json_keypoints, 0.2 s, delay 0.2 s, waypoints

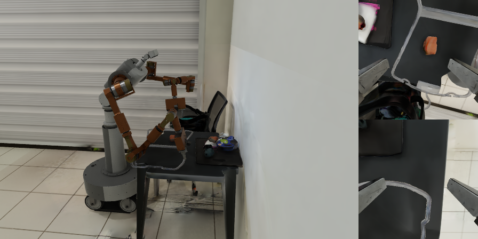R 430 -462 99, 27 0 -96, 0 -100 -1, 84. L 323 -10 181, 13 -25 -96, -97 -22 -7, 84. Camera 531 -1775 809, -10 93 -34, 99 11 0
{"right": {"points": [396.9, -462.8, 214.5, 430.0, -410.3, 99.4, 429.6, -514.1, 98.8]}, "left": {"points": [307.5, 19.7, 296.2, 272.2, -21.7, 177.3, 373.3, 1.4, 184.7]}}

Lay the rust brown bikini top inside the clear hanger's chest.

{"right": {"points": [396.8, -462.8, 214.4, 429.8, -410.3, 99.3, 429.4, -514.1, 98.7]}, "left": {"points": [310.6, 23.6, 300.3, 275.8, -17.6, 181.1, 376.8, 6.2, 188.8]}}
